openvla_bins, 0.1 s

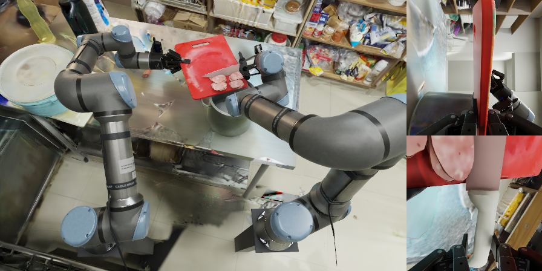R 247 -323 1085, 9 -29 95, -33 -91 -24, 37. L -70 -331 1121, 100 5 -4, -2 -47 -88, 9. Camera 1022, 1 -46 -89

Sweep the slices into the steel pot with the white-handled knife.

129 132 126 128 128 128 0 128 128 128 128 128 128 0
